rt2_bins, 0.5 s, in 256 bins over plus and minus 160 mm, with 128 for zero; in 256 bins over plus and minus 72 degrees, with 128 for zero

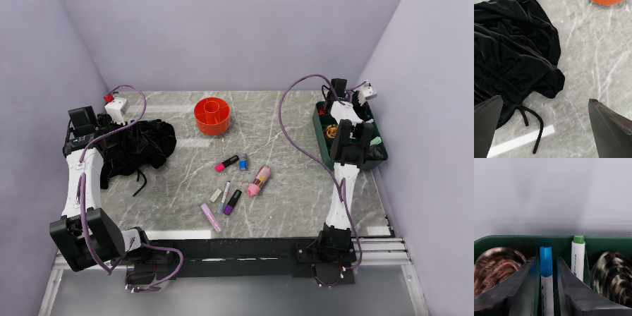R 540 -553 92, 3 -98 -19, -100 -4 4, 23. L 332 335 217, 73 -33 -60, -32 -94 12, 86. Camera -175 11 956, 50 -2 -86, -1 -100 2

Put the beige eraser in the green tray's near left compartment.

0 128 129 127 128 128 128 185 128 128 128 128 128 128 0
